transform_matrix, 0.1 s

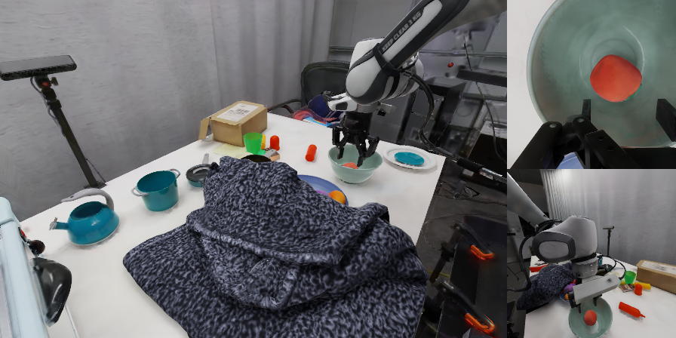R 525 -143 85, -2 2 -100, -99 16 2, 66. Camera 297 569 500, 57 -62 -54, -75 -66 -4
matrix: -0.158 -0.987 -0.019 0.525 -0.987 0.158 0.018 -0.143 -0.015 0.021 -1.000 0.085; gripper: 0.066

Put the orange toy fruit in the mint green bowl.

matrix: -0.207 -0.962 -0.179 0.525 -0.977 0.211 -0.002 -0.103 0.039 0.174 -0.984 0.129; gripper: 0.065
